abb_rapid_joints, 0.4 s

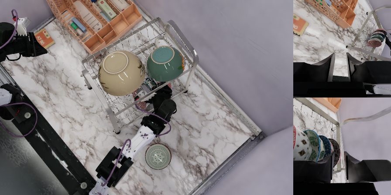R joints 8 119 83 16 -50 -69, 546 -114 167, 48 84 -24, 63 -14 76, 26. L joints 20 52 59 -50 19 -29, 250 324 241, 75 -5 -65, 41 -74 54, 35. Camera 222 -401 1592, 16 19 -97, 75 -66 0
T_ROB_R: MoveAbsJ [8.3,119.3,82.5,15.9,-50.0,-68.6], vmax, fine, tool0;
T_ROB_R: g_MoveTo 26.1;
T_ROB_L: MoveAbsJ [20.3,52.1,58.6,-49.6,18.7,-29.1], vmax, fine, tool0;
T_ROB_L: g_MoveTo 34.8;

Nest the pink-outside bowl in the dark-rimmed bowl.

T_ROB_R: MoveAbsJ [8.8,119.8,84.7,15.7,-48.6,-68.3], vmax, fine, tool0;
T_ROB_R: g_MoveTo 26.5;
T_ROB_L: g_MoveTo 35.5;
